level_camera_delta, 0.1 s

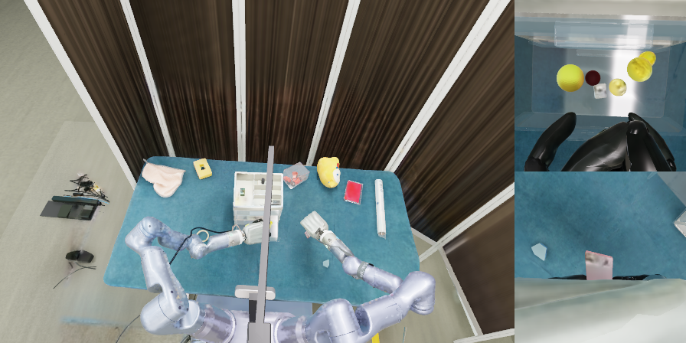R 256 1202 533, 2 100 5, -61 -3 79, 22, tips -5 98 109, -20 120 135, -23 80 86, -37 79 75, -49 78 59. L 27 1208 536, 0 96 27, 100 -1 3, 49, tips 26 89 117, 45 131 136, 40 80 83, 47 80 63, 64 78 56. Camera 1352, 2 82 57, 100 -2 0

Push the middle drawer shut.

R508480496502482496484t500500500l500500500 L499501472509499498526t502497505i499508501
